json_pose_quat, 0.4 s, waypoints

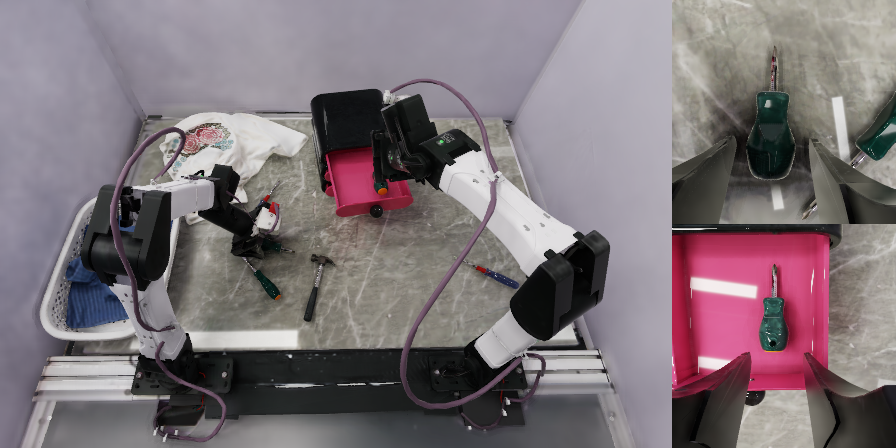R 380 -126 227, 68 11 -72, 16 -99 1, 46. L 306 161 21, -11 -70 -71, -99 15 0, 61. Camera -123 9 860, 50 -2 -86, -2 -100 2
{"right": {"position": [0.380, -0.126, 0.227], "rotation": [0.026, -0.925, -0.078, -0.370], "gripper": 0.046}, "left": {"position": [0.306, 0.161, 0.021], "rotation": [0.292, 0.602, -0.701, 0.247], "gripper": 0.061}}

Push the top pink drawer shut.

{"right": {"position": [0.380, -0.127, 0.227], "rotation": [0.026, -0.926, -0.078, -0.369]}, "left": {"rotation": [0.289, 0.603, -0.702, 0.244], "gripper": 0.009}}
